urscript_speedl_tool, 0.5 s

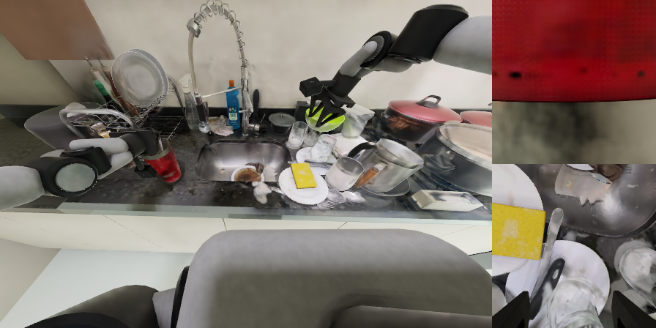R 225 222 413, -24 96 13, -20 -18 96, 48. L -306 257 377, -8 32 95, -100 0 -9, 34. Base. Camera 461, 0 72 69, 100 0 0

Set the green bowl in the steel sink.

speedl(in_tool([-0.265, 0.054, -0.057, -0.06, -0.30, -0.13]), a=5) # right
rq_move(142) # right
speedl(in_tool([-0.027, -0.007, -0.084, 0.01, 0.05, 0.03]), a=5) # left
rq_move(153) # left
set_base([0.000, 0.000, -0.004])
